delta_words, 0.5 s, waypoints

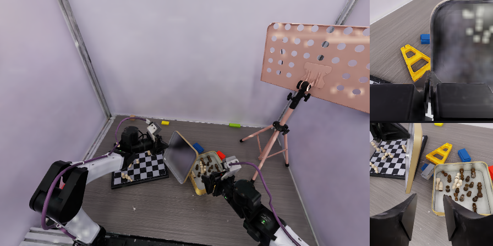R 111 619 326, -46 21 86, 88 19 43, 45. L -74 663 508, 83 24 50, 53 -10 -84, 2. Camera 828, 2 71 71, 100 -3 0

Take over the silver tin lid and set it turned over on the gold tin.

R left 29 up 5 away 20 tipaway 6 tipleft 7 open 1 L right 19 up 41 away 24 tipaway 8 cw 4 tipright 7 close 2
